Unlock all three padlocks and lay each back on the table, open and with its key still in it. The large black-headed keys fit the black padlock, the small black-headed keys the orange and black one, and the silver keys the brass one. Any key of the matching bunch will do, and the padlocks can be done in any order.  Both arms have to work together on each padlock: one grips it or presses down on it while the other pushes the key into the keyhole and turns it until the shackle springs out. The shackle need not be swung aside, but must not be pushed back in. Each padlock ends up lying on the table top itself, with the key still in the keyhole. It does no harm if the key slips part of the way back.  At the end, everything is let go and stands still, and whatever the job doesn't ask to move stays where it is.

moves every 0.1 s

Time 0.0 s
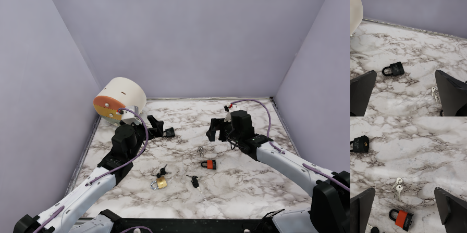C549 R537671370470554579595521523094 L464645364521511597592463484094

R498507493497497495500 L502509496498501502494
R496514487494494489500 L503518492497502503494
R495518484491490484500 L504524488495504506490
R493517484489486480500 L505525487493506508494
R493512488489485479493 L506519486494508509489
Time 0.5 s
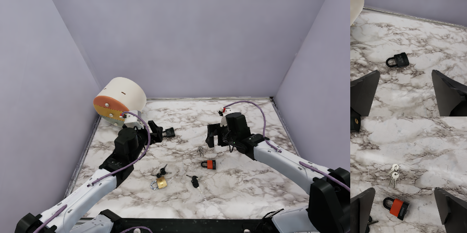C549 R536678365471566570595511529093 L464653362522519596593468485082

R494506490490484478493 L507517485494509509493
R495506488490483478493 L508519484493510509489
R497508486489483478500 L509521484492510509493
R498510485489482478500 L509523483492511509489
R499510485489482478500 L509524483492511509493
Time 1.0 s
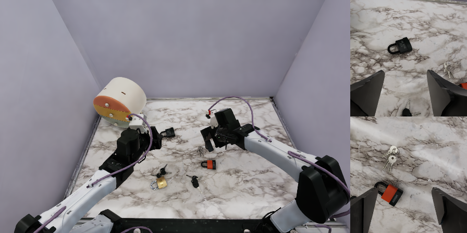C549 R534682361476581554588495548086 L465661358527530591595476480066

R499510485489481478495 L508525483492511509490
R499508486489481478495 L509524483492511509493
R499508486489480479494 L509524484492512509489
R500507486488480479500 L509525484491512509493
R500507485488479480495 L509527484491512509490
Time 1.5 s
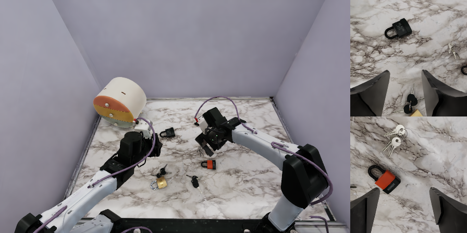C549 R533687356485592536572485568078 L467668354533542585594483472051

R500507484488479480500 L509529483490512509494
R500507484488479481500 L509530483490512509491
R501507484487478481500 L509529483490512509495
R501507485487478481500 L508529483490512509500
R502506484487478481500 L508529483490512508500
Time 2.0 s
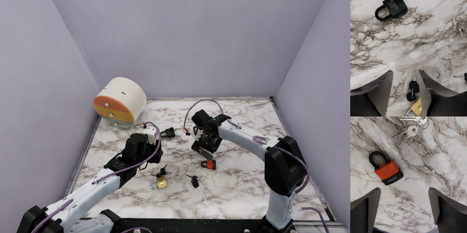C549 R532692352497598520550484585076 L469678349537554575592489463042

R502506483486478482500 L508529483490512508500
R502505483486478482500 L508529482490512508500
R502504484486478483500 L509528482490512507500
R503504485486480484500 L508525483491512506500
R504501486488483486500 L506521486493510505500
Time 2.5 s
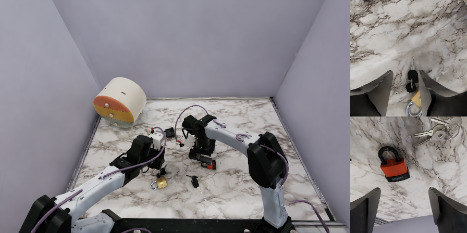C549 R531697348511599506526491596076 L470687345539565565589492455042

R504500487490486488500 L506517487495508504500
R504499487492489490500 L506514489496507502500
R502499488494491492500 L506513490496506502500
R501500489494492493500 L505512491497505501500
R501500490495492493500 L505511492497505501500
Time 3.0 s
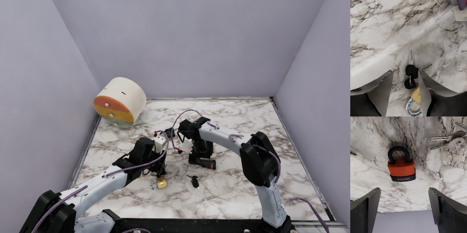C549 R531699344518598500515497599076 L471692342540570560587493451042

R501501490495492493500 L506511491498505501500
R501499492495493494500 L506507494499504500500
R502497493496495495500 L506505496499504500500
R503496495497497495500 L506501499
R502495495498497496500 L506500500
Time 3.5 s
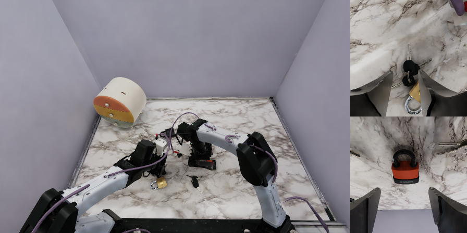C549 R531700343520598498510500599076 L471695340539572557586493449042

R502495496498498496500 L506498500
R502495496498498496500 L506498500501502498500
R502495496498498497500 L506498501
R502497496498498498500 L505498501
R502498497 L503498501
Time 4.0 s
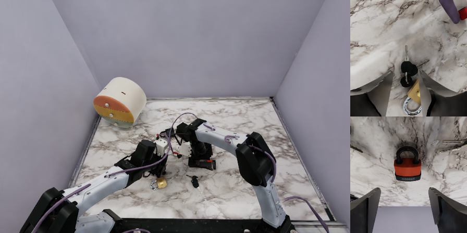C549 R532699342523597497508501600076 L472695340541571557585492448042

L501498501
hold
hold
hold
R498508503502500501488 L500506501501500500490
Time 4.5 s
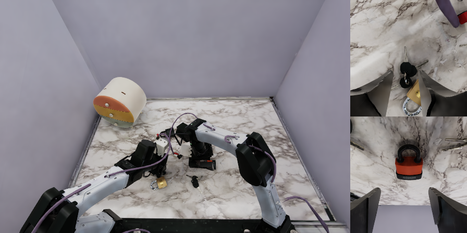C549 R532699342524597496508502600074 L473694340542571557585492447040

R498515504502500501488 L501512502501500500490
R497516504502500501492 L501513501501500500493
R498521504 L501516501
R500523502501499501500 L502513502
R501523502 L502513503502500499500
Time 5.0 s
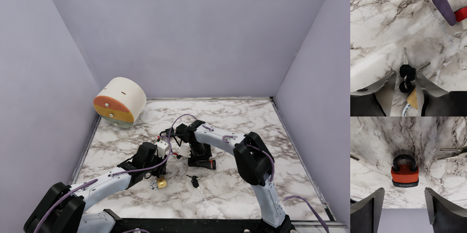C549 R531702343523597498507500600064 L473699341542571557585492447032

R501518501 L501510502
R500515503 L500508501
R500515502 L501507502
R502516500 L500508501
R503517499 L499510500
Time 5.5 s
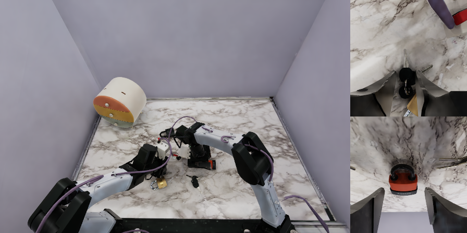C549 R531705344522598499506500600064 L473702341543569558584492447032

R503517499 L499509499
R502515500 L500507500
R502513500 L499506500
R503511499 L499505499
R503509499 L499504499
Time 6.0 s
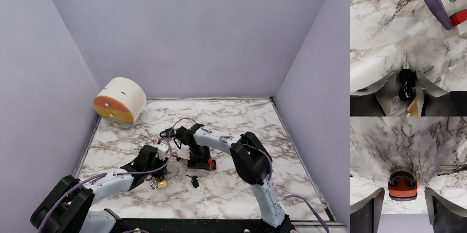C549 R530708344521598499506499600064 L473704341543569558584492447032

R504508498 L499503499
R503508498 L499503499
R503507499 L498503498
R502504500 L499503498
R500502501 L499503499
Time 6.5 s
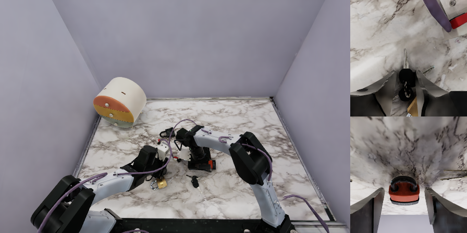C549 R531710343522598499506500600064 L473704341543569558584492447032

hold
hold
hold
hold
hold
R501500500500500500460 L499499500500500500469
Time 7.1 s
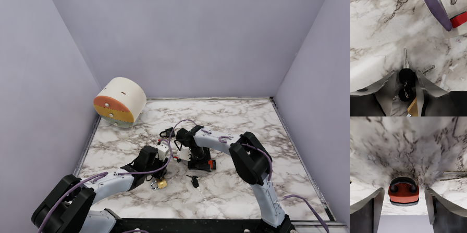C549 R531710344521598499506499600059 L473705341543570558584492447027

R501499500500500500460 L499500500500500500469
R501500500500500500460 L499500500500500500480
R500499499500500500460 L500500500500500500480
R500499499500500500460 L500499500500500500480
R500500500500500500460
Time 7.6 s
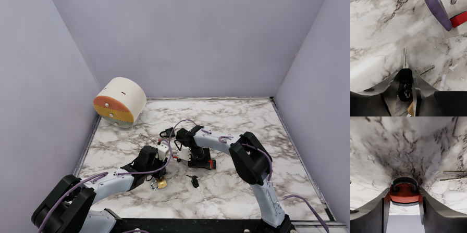C549 R531710344522598499506499600042 L473705341543570558584492447021

R501500500
hold
R500495499 L500495500
R500491499 L500491500
R500477499500504500490 L499484500
R501463499501508501490 L500477500
R500460500501516502490 L501470502
R498461501503523504490 L503466505
R499465500503528504490 L503465505502502499490
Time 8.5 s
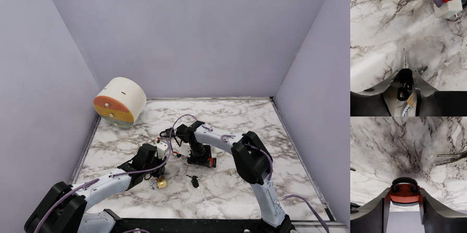C549 R531704344521598497518499598042 L473699340543570558584492447021

R500468498503531504490 L502467503501503500490
R499469497503532504490 L502468502501504500490
R497471498503532505490 L504467502501505500490
R497472499502532505490 L506467502501505500490
R497472500502532505490 L507467503501505500490
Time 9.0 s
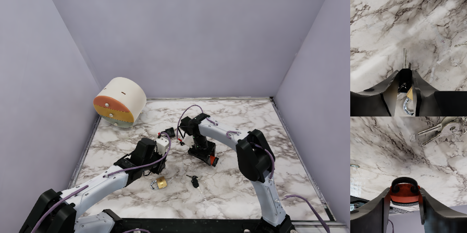C549 R531699345518598494551496586042 L474691341544570556582493443021

R498474502502532504490 L512471504501505499490
R498477503501532504490 L516474504502505499490
R499480504501532504490 L520480504502505499490
R499483505500533504490 L524486504501506500490
R499486506499533503490 L525490507501505500490
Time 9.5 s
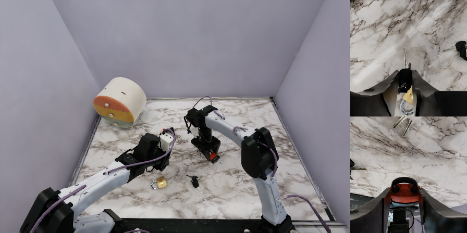C549 R532694348512599491579496562042 L480686342548569554578494438021

R498488506499532503490 L524491509501504500490
R498490507499532503490 L525489510502503500490
R498491506498532503490 L526486512503503499490
R498490507498532503490 L527485513504503498490
R497490509499532504490 L526486514504503498490
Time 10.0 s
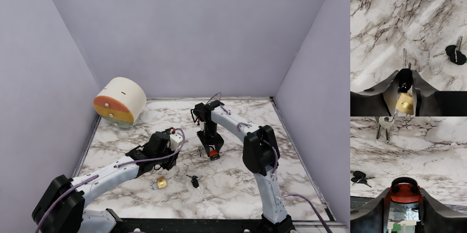C549 R534694352507599488595497530042 L488687342550571549574494433021

R497490509499532504490 L527485515505502498490
R496490509498532504490 L529484516505502498490
R495490510498532504490 L530483516506502497490
R495490511498532504490 L529483516506503497490
R496491510498532503490 L529484515506502497490
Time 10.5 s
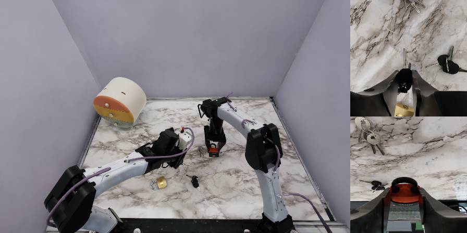C549 R535694356501599485600499497042 L495687344552571547571495429021

R496490510498532504490 L529484516505502497490
R495490511498532504490 L530484515505503497490
R495491512498532504490 L530484516505503497490
R494492513497532504490 L530484515505503497490
R494493514497532504490 L530484514505503497490
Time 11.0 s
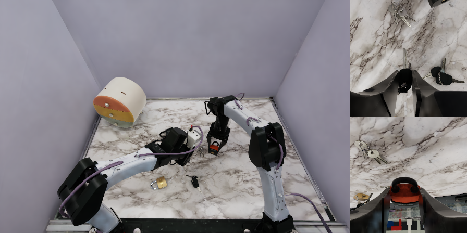C549 R537693360495598483593498462042 L504686346554571545567495426021

R493493511498524504490 L523484512505502497490
R493493511499522505490 L522485512505502497490
R492492511500521505490 L520485512505502497490
R492493511500520505490 L522485512505502497490
R492493508500516504490 L518485511505502497490
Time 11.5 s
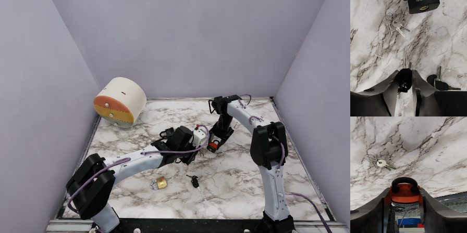C549 R537694364490598483579497438042 L510686348556570544565496424021

R493493505499514504490 L517485510505501497490
R492494503499514504490 L517485511505501497490
R491494502499514504490 L518485511504501497490
R491493502499515504490 L519486511504501497490
R490490504500514505490 L518486511504501497490
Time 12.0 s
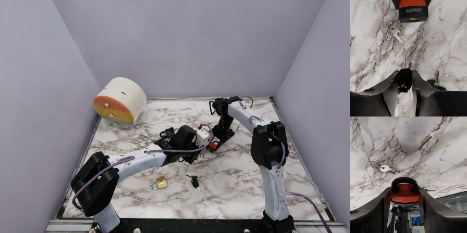C549 R537696364488598481570495429042 L513686349557570544564496423021

R491488504501511505490 L515486509504500497490
R492486504502508505490 L512486508504500497490
R493485503502505505490 L510486508504500497490
R493484503503504505490 L509486508504499497490
R494484502503503504490 L509486509504499497490
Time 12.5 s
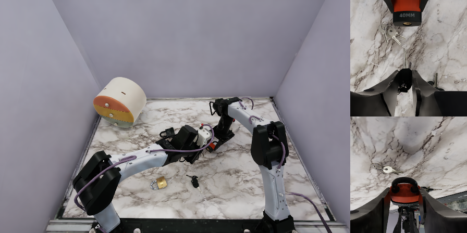C549 R536697365486597481565495424042 L514686349557569543563497422021

R495485502503502504490 L509486509504499497490
R497486502503501503490 L509487508503500497490
R498490501 L506492505
R499495501 L502498502
L500501500
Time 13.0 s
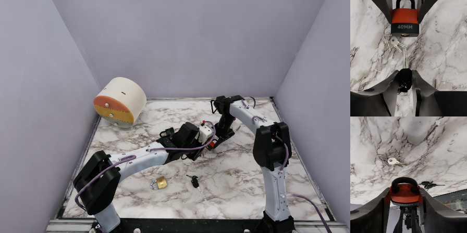C549 R535693365482597484563499423042 L517682351559566546563497422021

L499502499
hold
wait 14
R501502500
R501502500
R495498494498499499490
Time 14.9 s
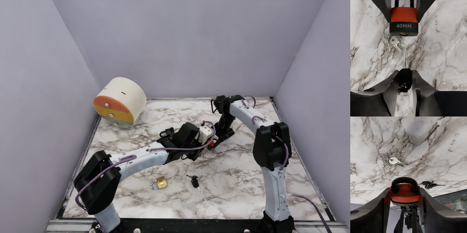C549 R534692365482597485563500423042 L517682351559566546563497422021

R488493488
R488493488498498499490
R488494488
R490495491
R492495493500499499490
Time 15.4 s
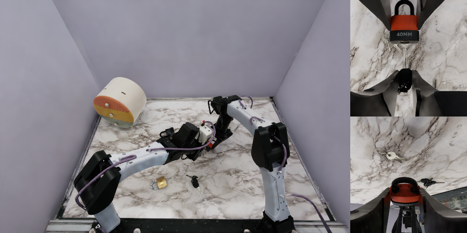C549 R532692363483597483565498424042 L517682351559566546563497422021

R495495495
R496495495
R496495496
R497495497
R497495497
R497495497
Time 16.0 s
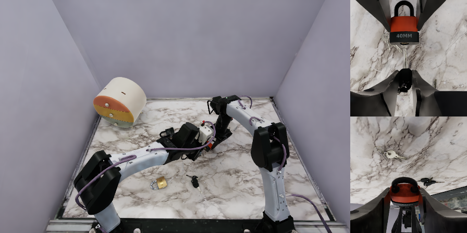C549 R531692363484597483566498425042 L517682351559566546563497422021

R497496497
R498496498
R500496499
R501496500
R501496500
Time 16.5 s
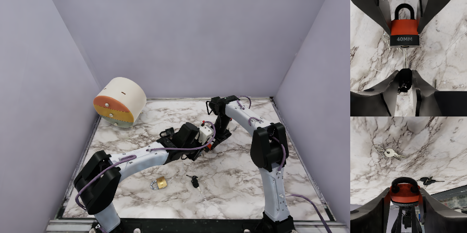C549 R530692362484597482566497425042 L517682351559567546563497422021

R501496500
R501497500
R501497500
R501497500
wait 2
R501502500
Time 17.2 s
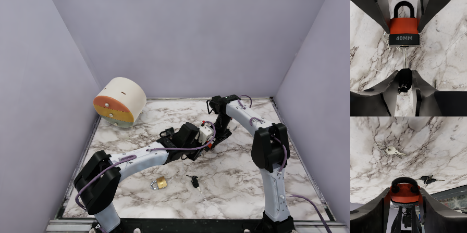C549 R530690362484597484566498425042 L517682351559567546563497422021

R501503500
R501503500
R500503500
R500503500
R500503500
R500502500
R500502500
R499502499
R498502498
R496502497499499500490
R495502497
R494502496
R493502495499498500490
R493502495
R494502496
R495502497
R496502497
R496502497
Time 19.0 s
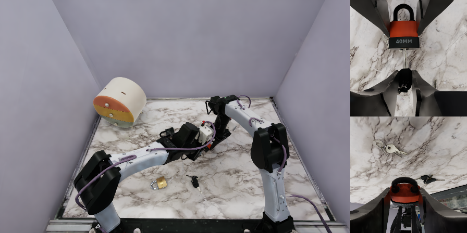C549 R529690361484597483567498425042 L517682351559567546563497422021

R497502498
R498502498
R498502499
R499502499
R499502499
R499502499
R499502499
R499502499
R499502499
R499502499
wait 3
